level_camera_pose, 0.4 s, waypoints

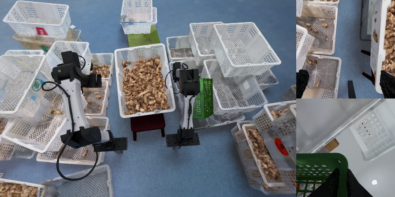R 363 837 623, 98 19 6, 7 -61 79, 12. L -318 607 423, -3 90 44, 100 1 5, 94. Camera 1214, -2 88 47, 100 2 0
R591709406598519506507439579012 L421652356497590544600501505094

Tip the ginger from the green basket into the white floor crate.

R595693396590542508530425559000
